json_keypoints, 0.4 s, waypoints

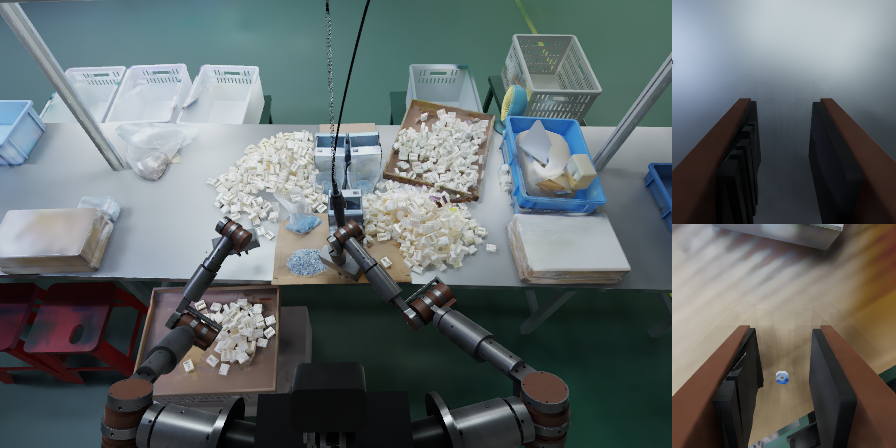R 545 -32 22, 17 -11 -98, -55 -84 0, 20. L 627 339 50, 25 4 -97, 27 -96 3, 19. Camera -118 -21 1311, 56 1 -83, -1 -100 -2
{"right": {"points": [523.9, -19.4, 139.7, 555.9, -15.5, 22.3, 533.9, -49.4, 22.2]}, "left": {"points": [596.9, 334.6, 165.7, 631.8, 320.1, 50.2, 621.3, 358.0, 48.9]}}

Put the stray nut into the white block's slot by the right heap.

{"right": {"points": [521.4, -15.9, 139.8, 552.8, -12.3, 22.4, 531.6, -45.1, 22.2]}, "left": {"points": [644.9, 465.4, 154.7, 675.9, 464.6, 37.2, 651.2, 494.7, 36.9]}}
